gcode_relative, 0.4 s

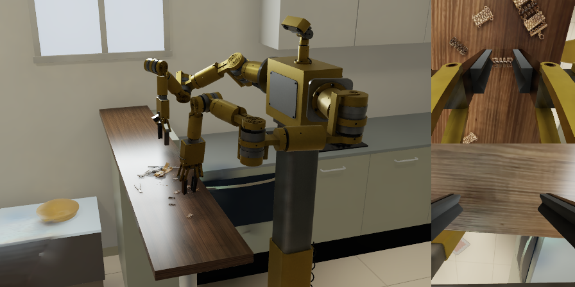R 433 -454 44, 2 1 -100, 5 -100 -1, 91. L 466 72 33, 3 -22 -97, -99 -11 0, 26. Camera 946 1674 835, -33 -88 -34, -94 35 0

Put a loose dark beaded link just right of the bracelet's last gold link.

T2 G91 G1 X-4.8 Y-52.2 Z-4.8 A-2.7 B-0.8 C4.2 S19.4
